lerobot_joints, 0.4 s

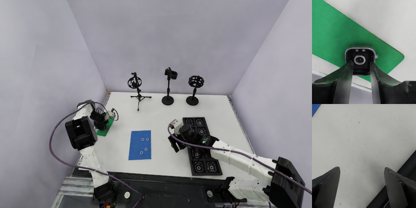R joints 46 77 50 -21 5 5, 249 -61 118, 54 44 -72, 63 -78 0, 63. L joints 22 132 110 -68 18 90, 417 460 28, 11 -29 -95, -92 -38 1, 24. Camera -77 43 832, 66 2 -75, 0 -100 -3
{"right_j1.pos": 45.5, "right_j2.pos": 76.8, "right_j3.pos": 50.2, "right_j4.pos": -20.7, "right_j5.pos": 4.8, "right_j6.pos": 5.2, "right_grip.pos": 72, "left_j1.pos": 22.3, "left_j2.pos": 132.4, "left_j3.pos": 109.5, "left_j4.pos": -68.1, "left_j5.pos": 18.0, "left_j6.pos": 90.0, "left_grip.pos": 27}

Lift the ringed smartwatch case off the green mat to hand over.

{"right_j1.pos": 45.5, "right_j2.pos": 76.8, "right_j3.pos": 50.2, "right_j4.pos": -20.7, "right_j5.pos": 4.8, "right_j6.pos": 5.2, "right_grip.pos": 73, "left_j1.pos": 16.8, "left_j2.pos": 132.0, "left_j3.pos": 115.7, "left_j4.pos": -72.7, "left_j5.pos": -3.1, "left_j6.pos": 80.4, "left_grip.pos": 72}
